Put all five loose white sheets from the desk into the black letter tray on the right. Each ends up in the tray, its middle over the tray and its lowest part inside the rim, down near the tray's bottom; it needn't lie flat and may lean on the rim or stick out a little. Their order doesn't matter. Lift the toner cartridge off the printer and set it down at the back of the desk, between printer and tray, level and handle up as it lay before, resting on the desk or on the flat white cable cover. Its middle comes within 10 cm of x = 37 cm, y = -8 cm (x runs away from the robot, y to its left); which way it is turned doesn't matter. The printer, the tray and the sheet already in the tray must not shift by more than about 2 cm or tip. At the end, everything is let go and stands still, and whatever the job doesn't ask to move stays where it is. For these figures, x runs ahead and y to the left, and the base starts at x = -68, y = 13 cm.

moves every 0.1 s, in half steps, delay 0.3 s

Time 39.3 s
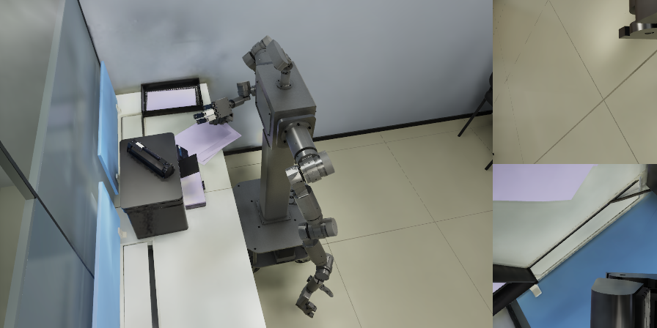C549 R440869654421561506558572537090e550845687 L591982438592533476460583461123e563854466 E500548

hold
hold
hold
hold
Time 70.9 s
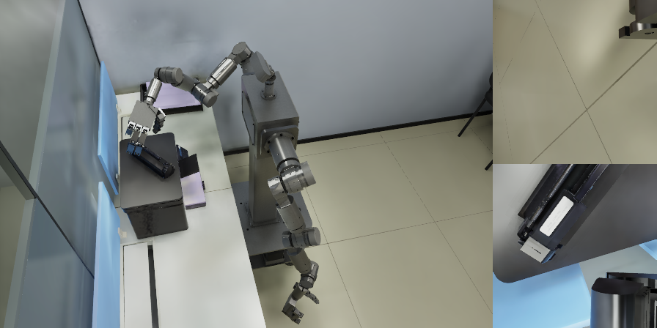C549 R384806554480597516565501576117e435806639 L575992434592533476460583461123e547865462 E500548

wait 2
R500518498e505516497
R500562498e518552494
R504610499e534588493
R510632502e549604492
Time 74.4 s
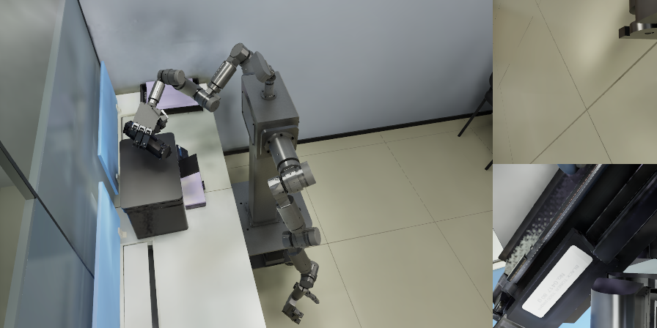C549 R383817565480597517565500576040e437819642 L575992434592533476460583461123e547865462 E500548

R490500510e497498503
R461500538500508502490e496500509
R426504576500520502490e494506517
R398510614497528503490e494508525
R387518649497534503490e493512531
R386528677500540502490e494512536
R398536696500540500490e494510536
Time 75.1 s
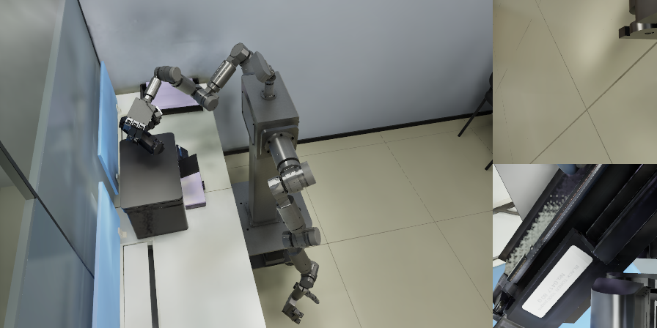C549 R372817576481597518572501570040e436819645 L575992434592533476460583461123e547865462 E500548

R417542703500540498490e494508534
R439548697499540496490e497508530
R461550680501534496490e498508526
R480548653501528496490e499506522
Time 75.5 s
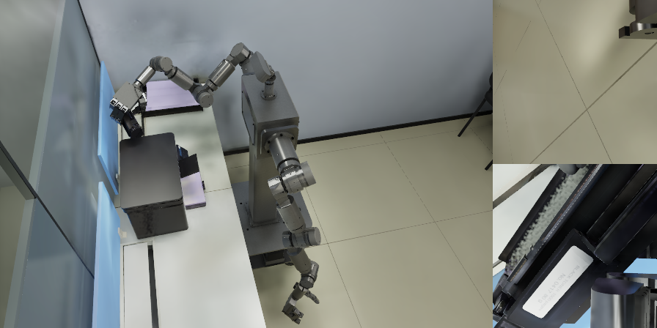C549 R347825620486596523590503544040e435822652 L575992434592533476460583461123e547865462 E500548

R493538613499522496490e500504516
R500522566499514496490e500502510
R501508525e499500504
R499502504
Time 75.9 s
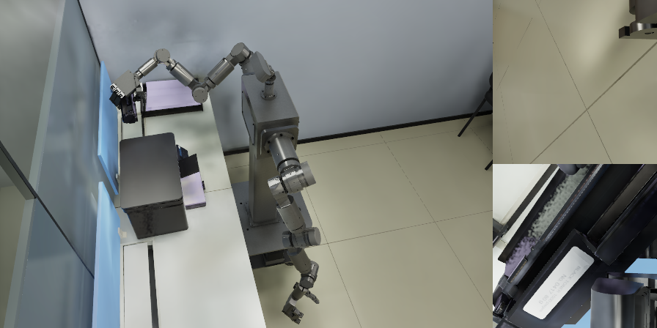C549 R342834653494597525597500523040e435823657 L575992434592533476460583461123e547865462 E500548

hold
hold
hold
R496510501e502504502
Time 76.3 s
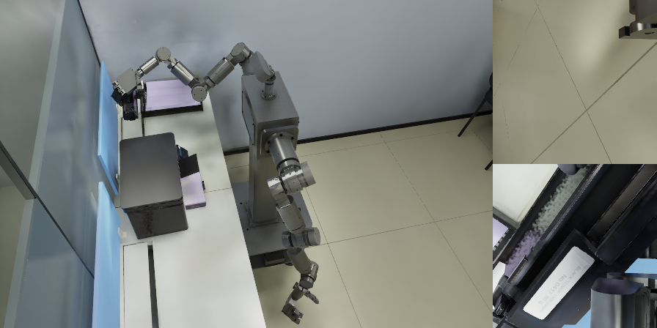C549 R342835656496597525598499521040e435824658 L574992434591533476460583462123e546865462 E500548

R484544500502496500490e503508505
R470586497e507514508
R466620495501496496490e508518512
R471646493499498494490e509520516
R483662494499500494490e509522516
R497660495499504494490e511522515
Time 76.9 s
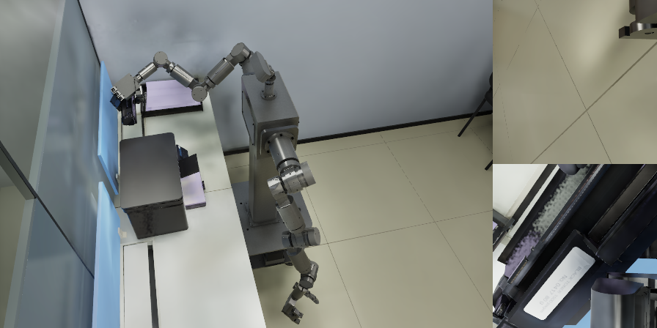C549 R337848656494596527597499523040e436825659 L574992434591533476460583462123e546865462 E500548

R511646496498504491490e510518512
R515616497499504494490e508514512
R511570498e505510505
R507528497e502504500
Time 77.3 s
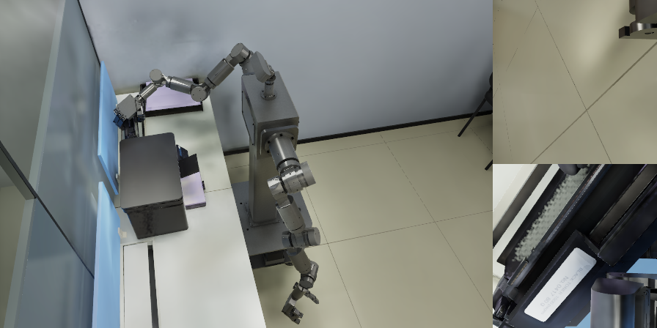C549 R335881655499596527597495523040e438829662 L574992434591533476460583461123e546865462 E500548

R502504500
hold
hold
hold
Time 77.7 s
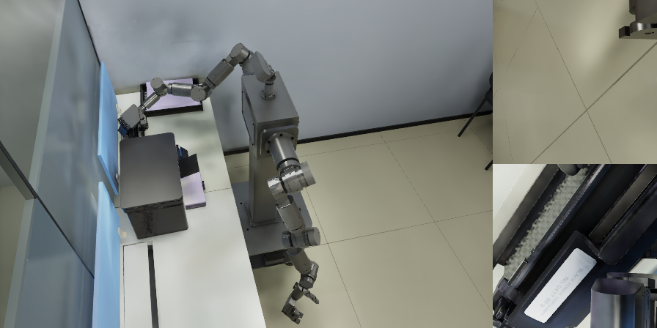C549 R337893654501596527597493521040e438831663 L574992434591533476460583461123e547865462 E500548

R500502498
R500504498
R500506500
R500506500
R500504500
R500504500
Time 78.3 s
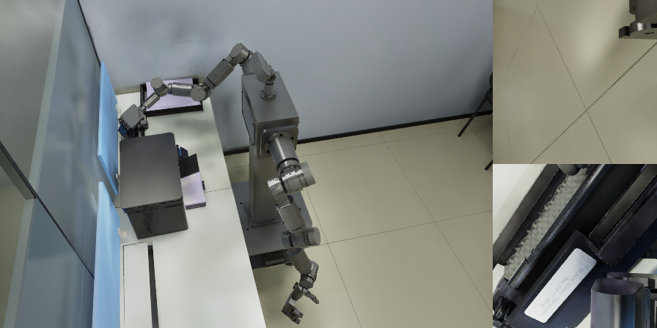C549 R337894654501596527597493521040e438831663 L574992434591533476460583461123e547865462 E500548

R500504500
R500506500
R500506500
hold
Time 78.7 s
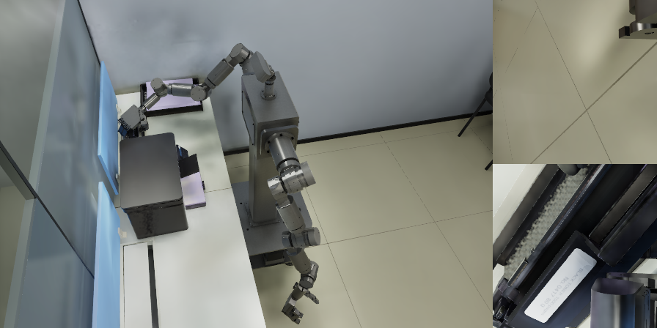C549 R337895654501596527597493521040e438831664 L574992434591533476460583461123e547865462 E500548

R500504500
R500504500
R500504500
R500506500
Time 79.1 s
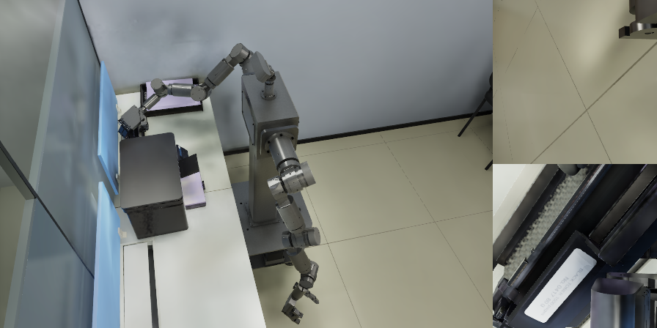C549 R337896654501596527597493521040e438831664 L574992434591533476460583461123e547865462 E500548

R500504500
R500504500
R500506500
R500506500
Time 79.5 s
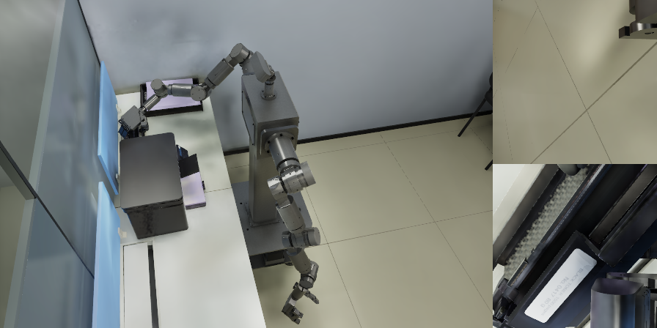C549 R337896654501596526597493521040e438831665 L574992434591533476460583461123e547865462 E500548

R500506502
R500504502
R500504500
R500506500
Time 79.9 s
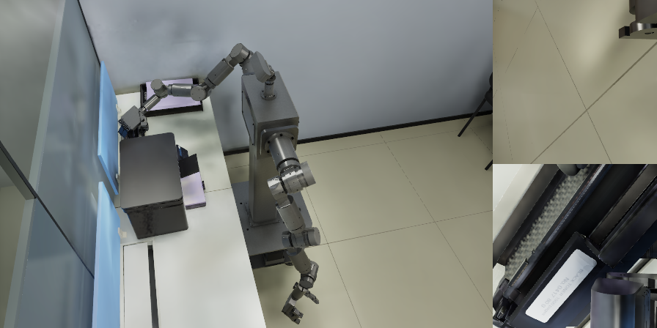C549 R336897654501597526598493521040e438831665 L574992434591533476460583461123e547865462 E500548

R500506502
R500500500
R500500500
hold
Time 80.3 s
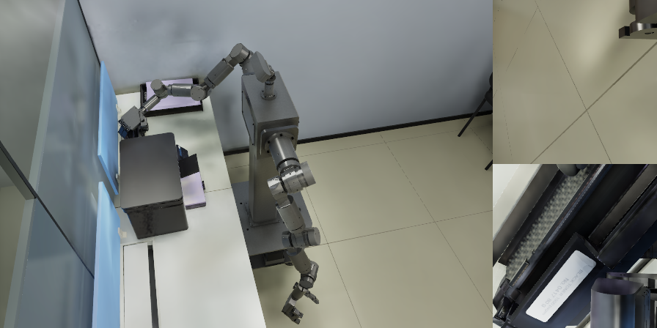C549 R336897654501597526598494521040e438831666 L574992434591533476460583461123e547865462 E500548

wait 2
R500500500500500500537
R500500500500500500537
R500502500500500500537
hold
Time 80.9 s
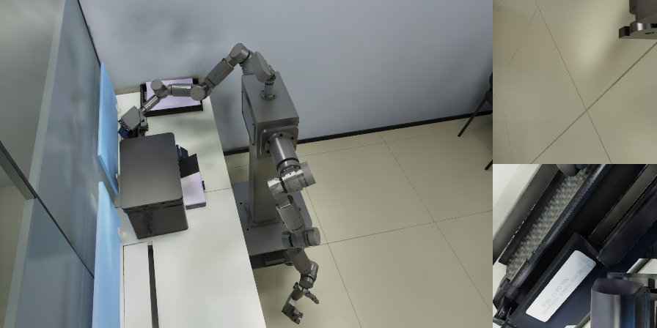C549 R336897654501597526598494521040e438831666 L574992434591533476460583461123e547865462 E500548

hold
hold
hold
R504478501
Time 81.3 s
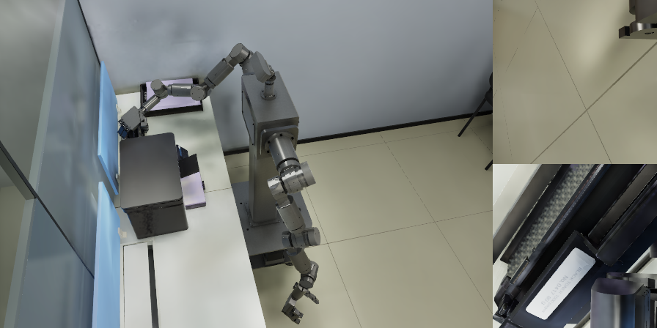C549 R336897654500596527598494521066e438831665 L574992434591533476460583461123e547865462 E500548

R506454501
R506448499
R506448499
R512442501
R518438502
R520436502500500500506
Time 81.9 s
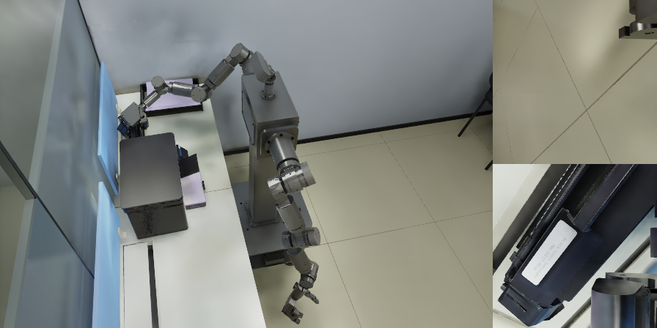C549 R338888655501596527598493521068e439831660 L574992434591533476460583461123e547865462 E500548

R518436502500500500506
R531426499500500500516
R546416496500498500514
R550412495500498500519
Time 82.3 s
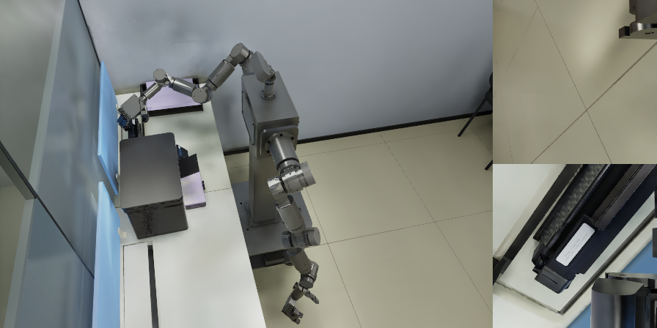C549 R341874655501596527598494521072e441829653 L574992434591533476460583461123e547865462 E500548

R550412495500500500514
R530450496500500500507
R509486498
hold
